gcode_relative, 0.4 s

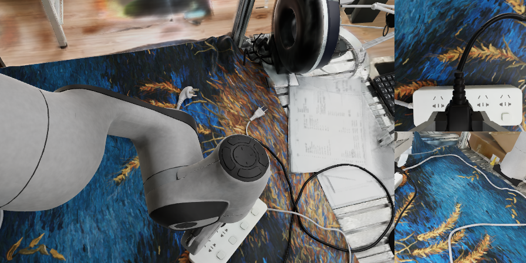R 619 -130 118, 2 -3 -100, 82 57 0, 20. Camera 481 -280 820, 17 43 -88, 97 -23 8

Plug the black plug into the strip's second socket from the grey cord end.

G91 G1 X-0.2 Y-0.8 Z-12.3 A0.0 B0.0 C0.0 S0.5
